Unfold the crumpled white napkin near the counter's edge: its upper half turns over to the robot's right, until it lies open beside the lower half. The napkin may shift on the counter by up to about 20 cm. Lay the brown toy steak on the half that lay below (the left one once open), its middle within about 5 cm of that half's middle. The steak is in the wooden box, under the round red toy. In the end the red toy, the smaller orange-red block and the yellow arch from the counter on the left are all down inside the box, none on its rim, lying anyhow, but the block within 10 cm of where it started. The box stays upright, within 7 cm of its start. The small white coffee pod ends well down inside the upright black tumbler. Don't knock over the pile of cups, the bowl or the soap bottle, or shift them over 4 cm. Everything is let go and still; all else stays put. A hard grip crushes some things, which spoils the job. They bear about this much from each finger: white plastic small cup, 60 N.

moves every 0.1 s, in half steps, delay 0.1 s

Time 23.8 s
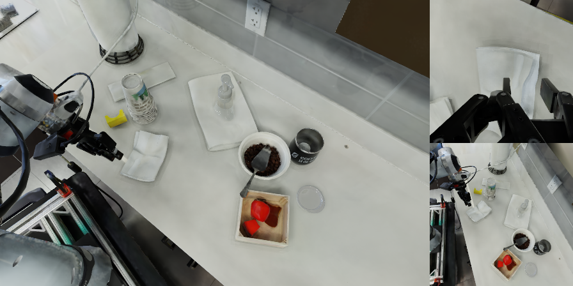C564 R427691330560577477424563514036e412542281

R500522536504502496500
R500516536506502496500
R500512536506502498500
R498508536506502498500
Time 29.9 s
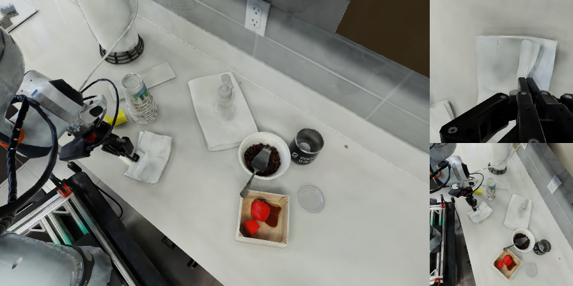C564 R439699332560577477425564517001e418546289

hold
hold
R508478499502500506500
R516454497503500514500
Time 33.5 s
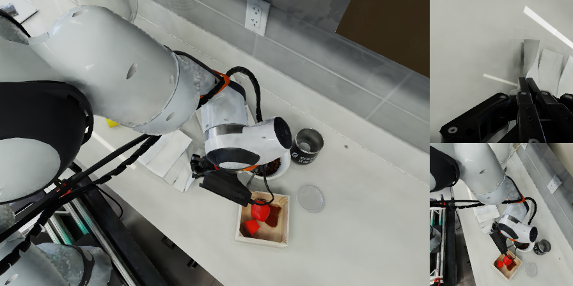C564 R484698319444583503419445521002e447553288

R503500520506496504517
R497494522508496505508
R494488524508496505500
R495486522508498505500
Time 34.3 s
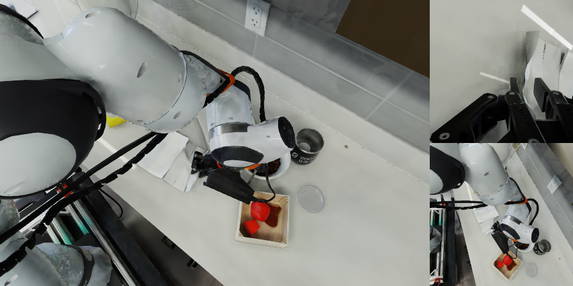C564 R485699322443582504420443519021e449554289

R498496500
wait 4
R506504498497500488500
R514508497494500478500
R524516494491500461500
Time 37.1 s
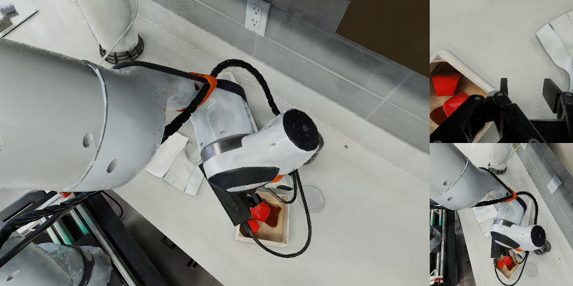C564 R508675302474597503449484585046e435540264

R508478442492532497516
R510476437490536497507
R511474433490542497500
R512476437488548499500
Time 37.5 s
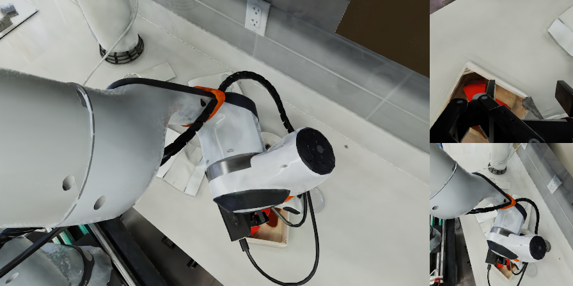C564 R512672292476597504465488593067e434540259

R514478445488550499500
R530488468488552499500
R549496485488552499500
R563508516486552499500
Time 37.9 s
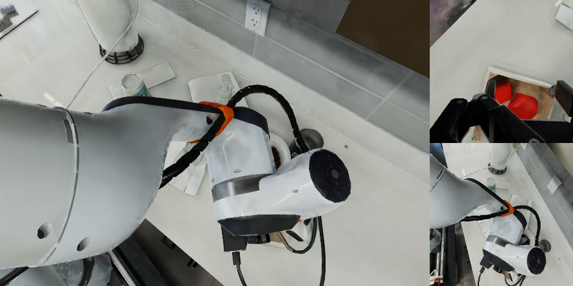C564 R515669285477597506490492599067e433539256

R573522541486550499500
R562528538486538501500
R554546538486530501500
R546554533486524501500
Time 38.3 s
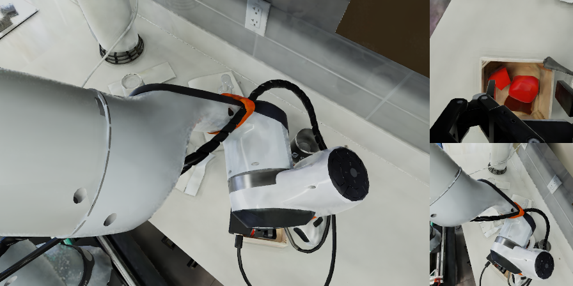C564 R523669289479597508513494599067e437541262

R542556529488520499500
R537546521490516497500
R529544514492510495500
R524540508492506495500
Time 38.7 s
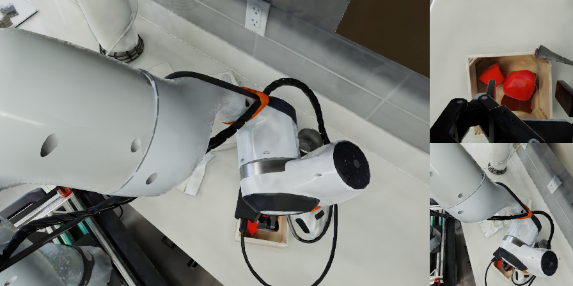C564 R526676293478597507521498598067e443544270

R520536505494504496500
R518534503496504496500
R518532503496504496500
R516532501496502496500
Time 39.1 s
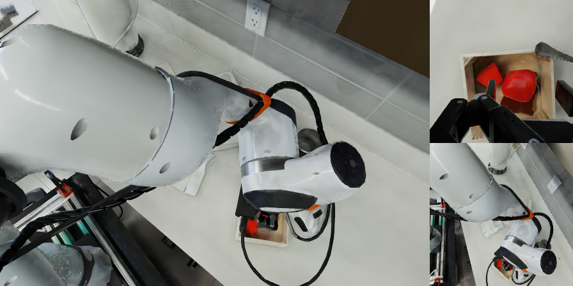C564 R527679293477597506523499597067e445546273

R516530501496500494500
R516530501496500494500
R516524501
R514520499
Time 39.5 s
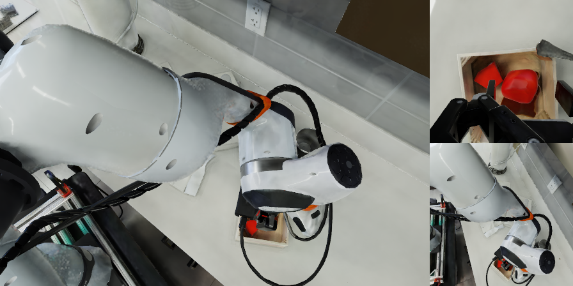C564 R527682294478597505524500597067e446547275

R514514499
R514512499
R514512499
R514512499
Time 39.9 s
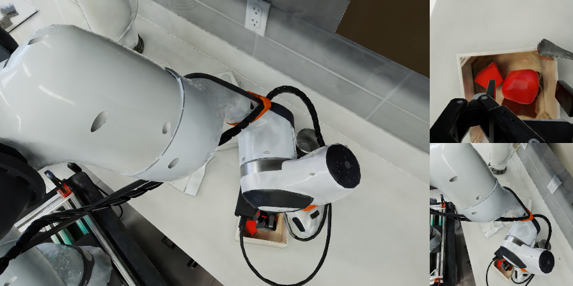C564 R527683293478597505524500597067e447547276

R510510501
R506508500
R504504500
hold
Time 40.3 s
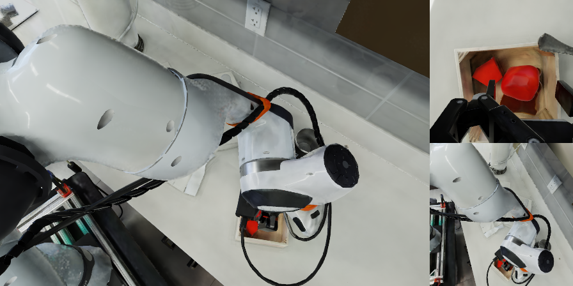C564 R528684293480598504524500597067e447548276

hold
hold
hold
hold
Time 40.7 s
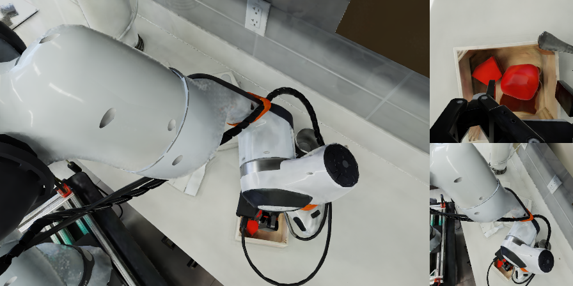C564 R529684293480598504523500597067e448548277

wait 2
R498516500
R498532500
R498534498
R500540498
R500540498
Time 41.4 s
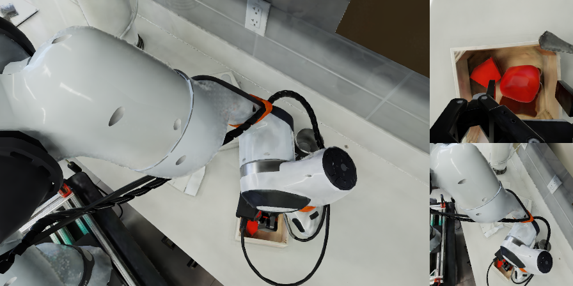C564 R529687294480598505524500597067e449549278

R500536500
R502526500
R502522498
R502520500
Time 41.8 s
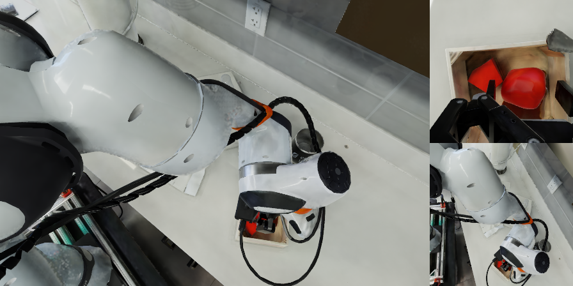C564 R528692293480598505524500597067e451551280

R504520500
R504522500
R504524500
R502518500
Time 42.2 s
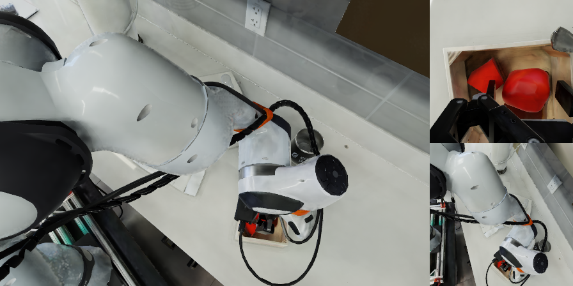C564 R528694293480598505524500597067e452552281

R502512500
R504506502
R504504502
R504502502
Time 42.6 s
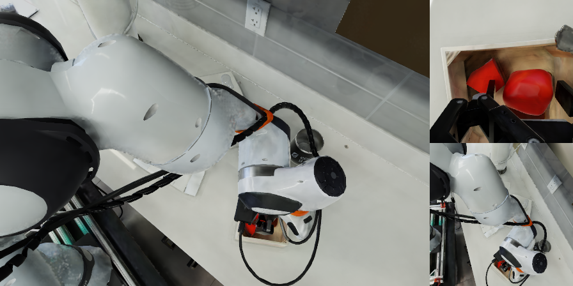C564 R528696293480598504523500597067e453553282

hold
hold
hold
hold
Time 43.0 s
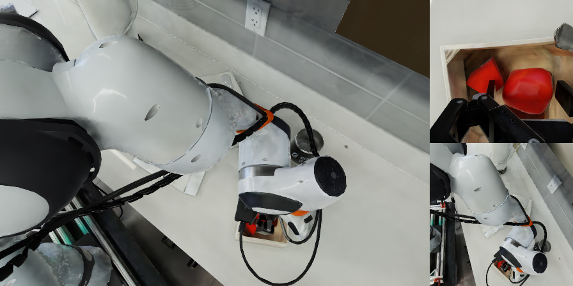C564 R529696293480598504523500597067e453553282

hold
R500500500500500500460
R498500500500500500460
R498500500500500500460
R498502500500500502460
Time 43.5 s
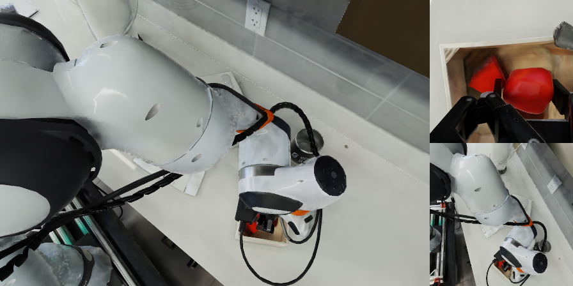C564 R529696294480598505523500597049e453553282

R494502498500500502460
R492504497500500502460
R492502497500500502460
R492502497
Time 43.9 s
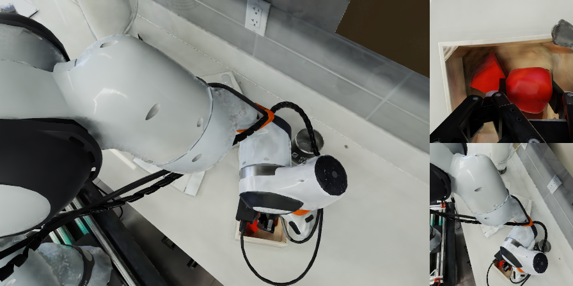C564 R530696294480598505523500597044e453553282

R492502497
R492502497
R494502498
R494506498
R494512498
R488512499
R484510501
R482510501
R478510503500504502490
R478510503500514502490
R476510502500522502490
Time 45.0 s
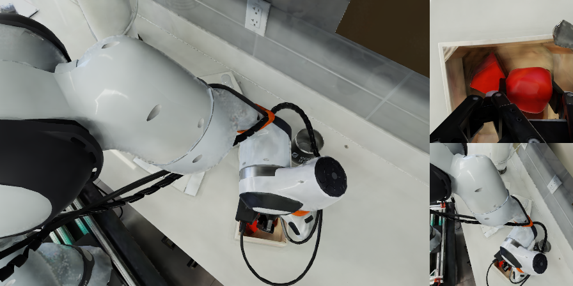C564 R529696294480598505524500597044e453553282

R474510502500532502490
R472510502498538502490
R472510498498546500490
R474510496498552500490
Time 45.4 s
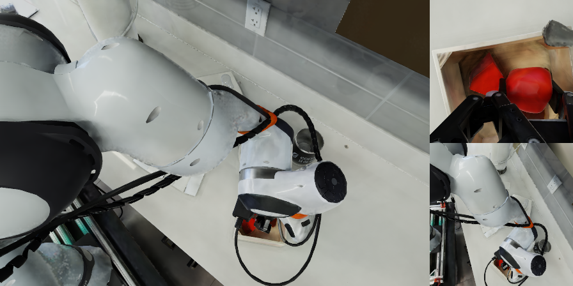C564 R529696294480598509537499593044e453553282

R476510492496552500490
R479510491496550500490
R479510491496548502490
R479510491496546502490
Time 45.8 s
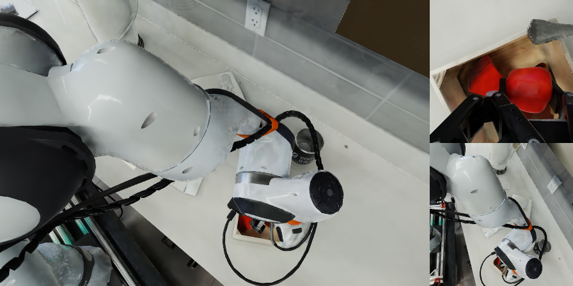C564 R529696294483598514558498582044e453552281

R479510491496546502490
R478510493496544500490
R478508493496544500490
R479508491496542502490
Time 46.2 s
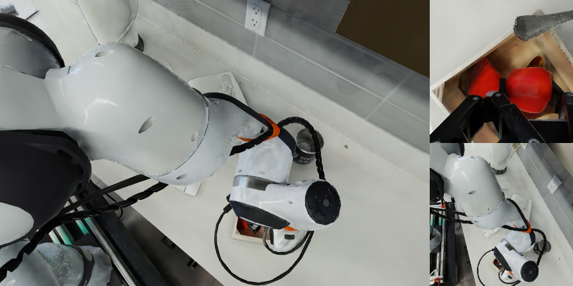C564 R530696293486597517574498568044e452552280

R476502492496534502490
R476498492494524502490
R478488495494516500490
R480478497496510500490
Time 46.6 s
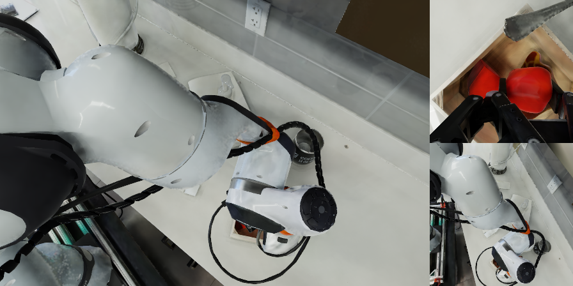C564 R529696292488597519583499556044e451551279

R482456497496504498490
R486436499496500498490
R490396493498494498490
R495362490500490498490
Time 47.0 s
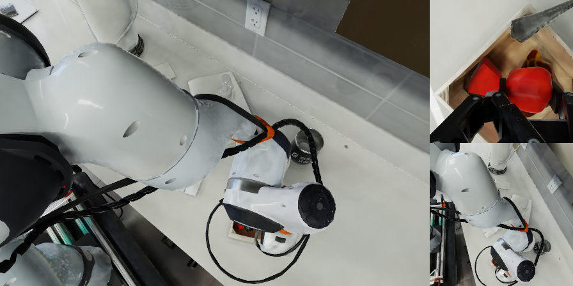C564 R528694291488598516583501556044e449549277

R498378464504490500490
R504406440506490500490
R509438420506490500490
R504466434502492500490
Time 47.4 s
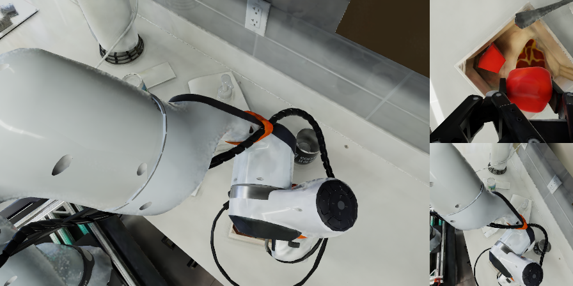C564 R530680285488598516580500560044e443544269

R509478432502490500490
R515480431500488500490
R522480419500486500490
R521480431500490500490
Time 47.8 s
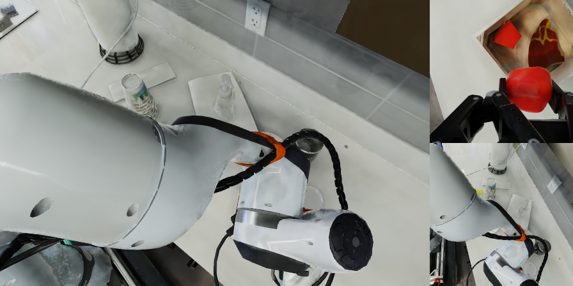C564 R531679275487598516577499564044e444544265

R527488426498490502490
R529498422498488502490
R531502422496486502490
R530530436496490502490
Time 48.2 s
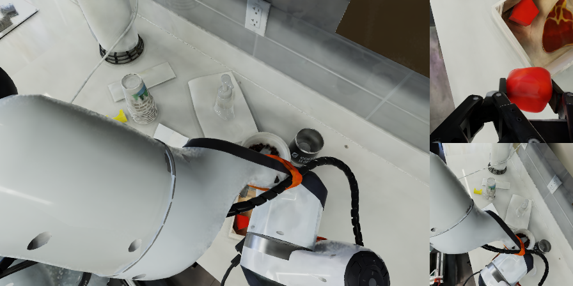C564 R533679263486598517574499567044e446544264

R527552454498494502490
R524546476
R523554488
R524552496
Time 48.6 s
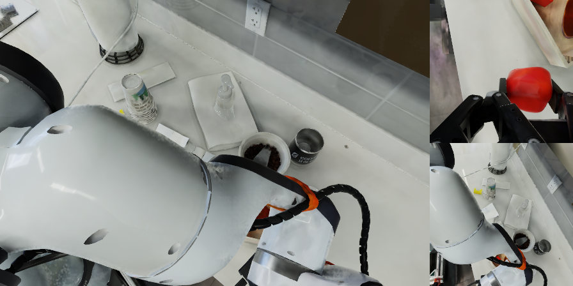C564 R534686256484597516572500570044e452548267

R526548498
R526538498496500496490
R526530496496500494490
R528522496498500494490
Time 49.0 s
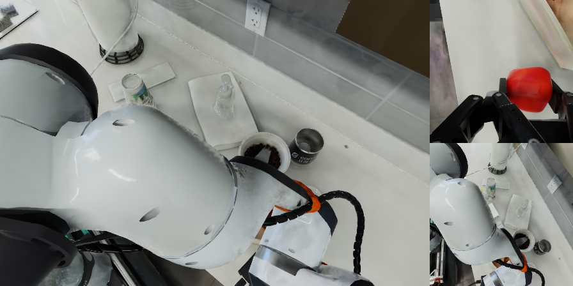C564 R533694256483597516572501570044e458552271

R526518496498500494490
R526514496498500494490
R526512496498500494490
R526510498498500494490
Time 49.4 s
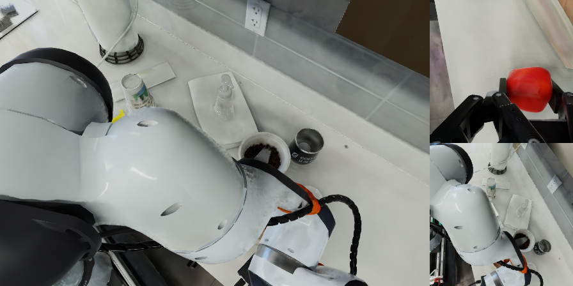C564 R533698256483597516572501570044e461554272

R526510498498500494490
R526508498498498494490
R526504498498498494490
R526500498496500494490
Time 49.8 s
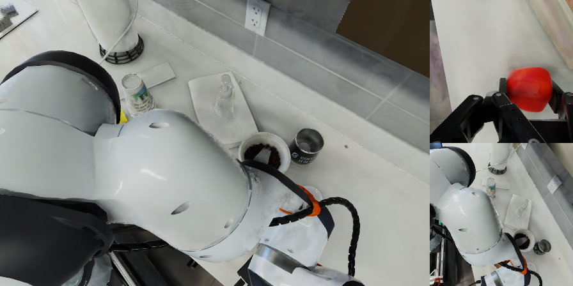C564 R533700256483597516571501570044e462555272

R526498498496500494490
R526498498496500494490
R526498498496500494531
R526498498496500494531
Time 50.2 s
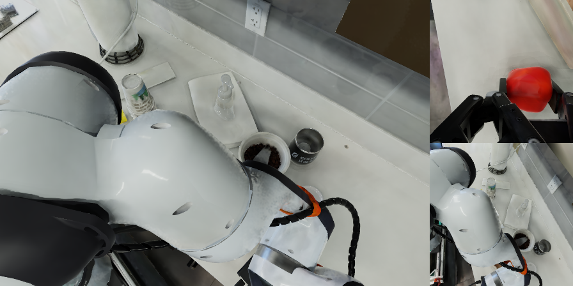C564 R534701256483597516571501570044e462555272

R522498497496500496531
R512498497498500498522
R506498498500502500514
R502496500500502500505
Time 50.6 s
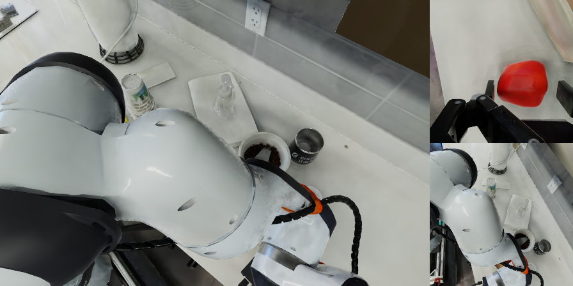C564 R537701256485598514571500571072e463556273

R498496500
R498496500
R496496500
R496496500
R496496502
R496496502
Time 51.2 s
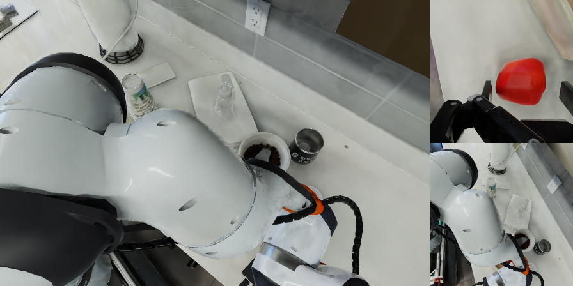C564 R537701256485598514571500570074e463556273

R496496502
R496496502
R496496502
R496496502
R496496502
R496496502
R496496502
R496496502
R496498502
R494498500
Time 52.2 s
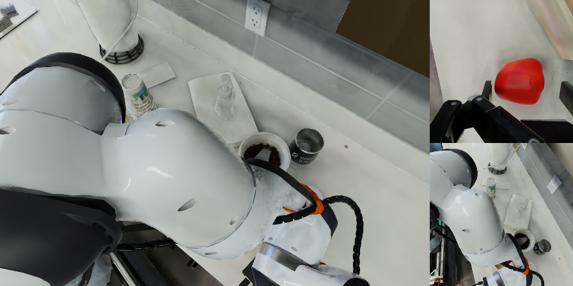C564 R537700256486598515572500570074e463556273

R494500500
R496500500
hold
hold
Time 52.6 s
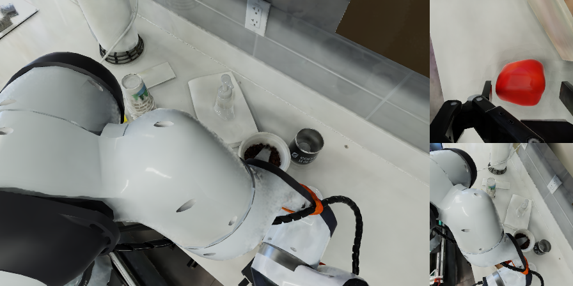C564 R537700256486598515572500570074e462556273

hold
R498466500504500500500
R500434500506502502500
R497394512510504503500
R498366524514504501500
R494386554516506501489
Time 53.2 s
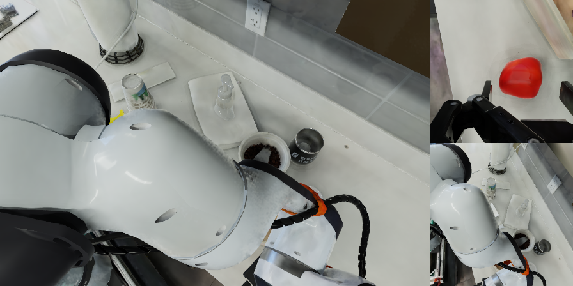C564 R536692255484597516572500569074e459552270

R491418580516506501489
R486454593514506503492
R481482599510504503500
R483498601508504503500
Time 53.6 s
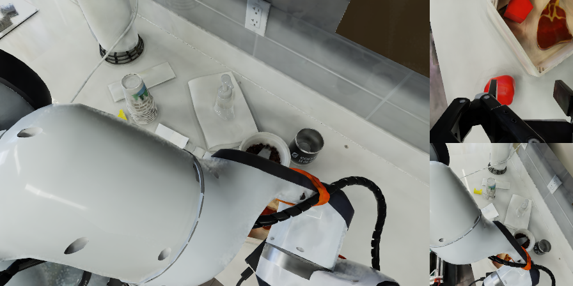C564 R536679265484596525574495567063e450546265

R485502605508504503500
R491504606510506501500
R493502606512506501500
R495502604512508499500
